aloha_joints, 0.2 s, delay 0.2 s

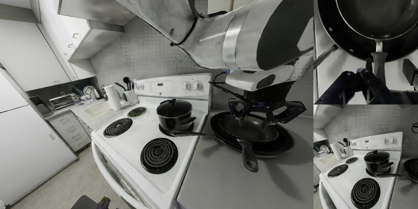R joints -41 12 -3 -107 7 130 147, 483 -444 155, 17 -5 -98, -27 -96 0, 50. Camera 160 -277 401, 81 42 -41, 36 -91 -21
[-0.714, 0.215, -0.057, -1.875, 0.125, 2.269, 2.560, 0.57]

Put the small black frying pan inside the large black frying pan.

done
